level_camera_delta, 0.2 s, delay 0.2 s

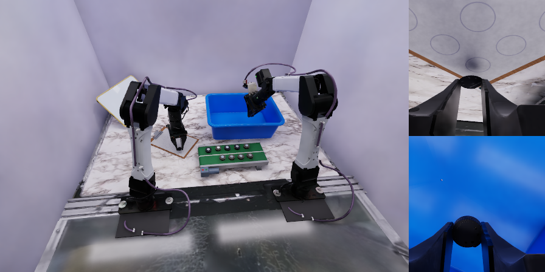R 255 618 846, -30 83 47, 85 1 53, 28. L -119 675 651, -1 100 -5, 95 2 30, 22. Camera 710, 0 68 73, 100 0 0

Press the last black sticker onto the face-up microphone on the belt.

R483435470499494499487 L487461489504520499490
